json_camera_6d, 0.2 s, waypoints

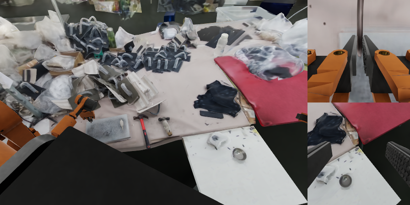R 628 68 590, 32 -8 94, 91 31 -28, 72. L -451 123 1047, -20 43 88, 96 -10 26, 7. Base. Head 27 50. Camera 942, -1 -64 -77
{"right": {"position": [0.628, 0.068, 0.590], "rotation": [0.269, -0.948, -0.169, 0.908, 0.308, -0.285], "gripper": 0.072}, "left": {"position": [-0.451, 0.123, 1.047], "rotation": [-0.205, -0.898, 0.389, 0.959, -0.104, 0.264], "gripper": 0.007}, "base": [0.000, 0.000, 0.000], "head": [0.470, 0.878]}

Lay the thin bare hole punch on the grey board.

{"right": {"position": [0.628, 0.068, 0.590], "rotation": [0.269, -0.948, -0.169, 0.908, 0.308, -0.285], "gripper": 0.072}, "left": {"position": [-0.376, 0.144, 1.031], "rotation": [-0.210, -0.898, 0.387, 0.967, -0.132, 0.217], "gripper": 0.000}, "base": [0.000, 0.000, 0.000], "head": [0.468, 0.878]}
